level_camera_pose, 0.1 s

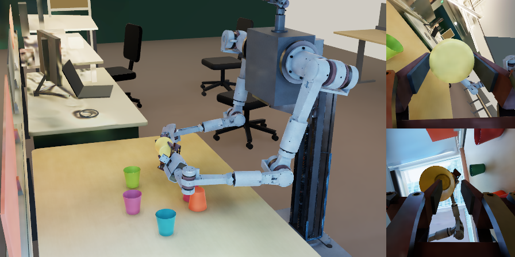R -122 765 1838, -4 -4 -100, 21 98 -4, 31. L -114 731 1742, -30 -7 95, 56 -82 11, 61. Camera 954, 0 34 94, 100 0 0
R470691710496496400521598496031 L472683685470493595556418511061

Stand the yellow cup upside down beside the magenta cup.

R464691714501513401512598513032 L474683688470512595553420527050
